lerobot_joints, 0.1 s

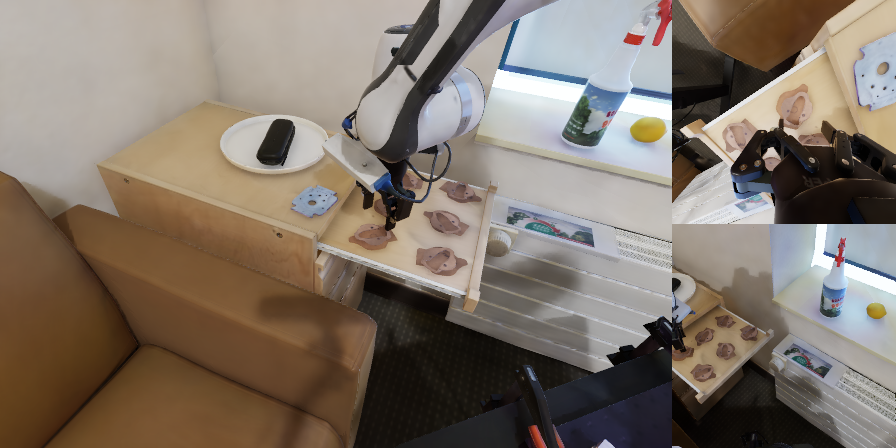R joints 19 42 0 -114 -1 156 89, 559 189 3, 1 0 -100, 95 32 1, 70. Camera 45 432 492, 70 -21 -68, -24 -97 5
{"j1.pos": 18.7, "j2.pos": 41.7, "j3.pos": 0.2, "j4.pos": -113.9, "j5.pos": -0.8, "j6.pos": 156.1, "j7.pos": 88.9, "grip.pos": 78}

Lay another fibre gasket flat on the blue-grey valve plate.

{"j1.pos": 12.5, "j2.pos": 43.5, "j3.pos": 3.9, "j4.pos": -110.3, "j5.pos": -5.8, "j6.pos": 154.0, "j7.pos": 71.5, "grip.pos": 79}
